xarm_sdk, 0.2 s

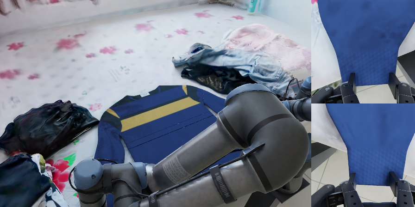R 149 -525 30, 3 -6 -100, 42 -90 7, 51. L 158 419 29, -4 9 -100, -44 -90 -6, 51. Camera -208 392 866, 66 -36 -66, -47 -88 0
right.set_servo_cartesian([148.7, -525.2, 29.7, 176.0, -0.3, 25.1])
right.set_gripper_position(496)
left.set_servo_cartesian([158.5, 419.2, 28.9, -176.4, 4.1, -25.7])
left.set_gripper_position(495)

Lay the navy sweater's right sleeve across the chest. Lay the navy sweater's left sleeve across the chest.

right.set_servo_cartesian([150.0, -524.3, 43.3, 173.7, -0.1, 25.6])
right.set_gripper_position(102)
left.set_servo_cartesian([160.8, 419.4, 43.1, -173.8, 3.9, -26.0])
left.set_gripper_position(110)
